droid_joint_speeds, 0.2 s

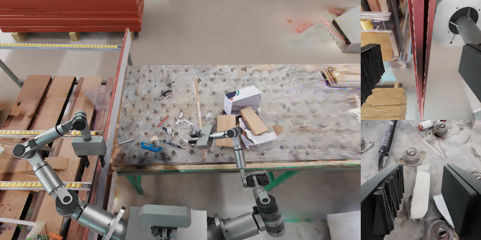R joints 141 -82 -80 -73 53 92 -46, 496 -98 52, 20 68 -70, 96 -28 -1, 36. L joints 5 23 -33 -105 -129 112 -73, 252 411 186, -43 -4 -90, 7 -100 1, 71. Camera -106 -36 1238, 53 1 -85, 5 -100 2

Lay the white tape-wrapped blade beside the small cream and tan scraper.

[0.04, -0.07, -0.12, 0.01, -0.23, -0.06, 0.21, 0.50, 0.00, 0.00, 0.00, 0.00, 0.00, 0.00, 0.00, 0.01]
